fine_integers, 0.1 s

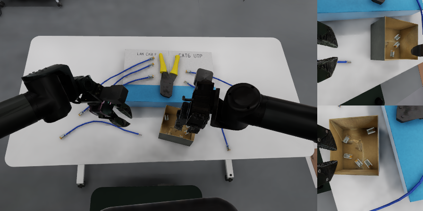R 365 -125 108, 0 1 -100, -28 -96 -1, 21. L 416 75 72, -12 -53 -84, -97 24 -2, 20. Camera 131 20 862, 40 -7 -92, -2 -100 6
36487,-12530,10767,-31038,4361,53,2050,41597,7527,7176,16241,-20977,5088,1976

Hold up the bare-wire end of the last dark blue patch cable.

36466,-12520,10752,-31037,4362,70,2106,40728,7718,6198,16044,-21037,4934,2040
